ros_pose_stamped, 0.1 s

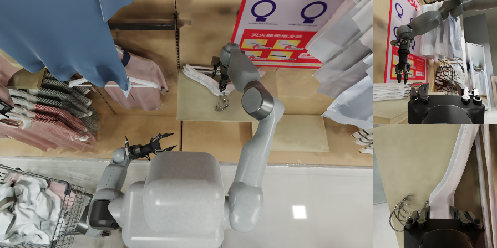R 652 -217 87, 0 0 -100, 98 -20 0, 46. L 345 37 90, 28 -93 26, -96 -29 -3, 65. Camera -9 -47 1312, 34 2 -94, 2 -100 -1
right_pose: {position: {x: 0.6515, y: -0.2175, z: 0.0870}, orientation: {x: -0.775, y: -0.632, z: -0.002, w: 0.000}}
right_gripper: {position: 0.0457}
left_pose: {position: {x: 0.3446, y: 0.0369, z: 0.0897}, orientation: {x: 0.483, y: -0.371, z: 0.643, w: 0.464}}
left_gripper: {position: 0.0647}

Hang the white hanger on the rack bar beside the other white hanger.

right_pose: {position: {x: 0.6459, y: -0.2164, z: 0.1071}, orientation: {x: -0.775, y: -0.632, z: -0.001, w: 0.003}}
right_gripper: {position: 0.0009}
left_pose: {position: {x: 0.3453, y: 0.0380, z: 0.0897}, orientation: {x: 0.484, y: -0.371, z: 0.643, w: 0.464}}
left_gripper: {position: 0.0653}
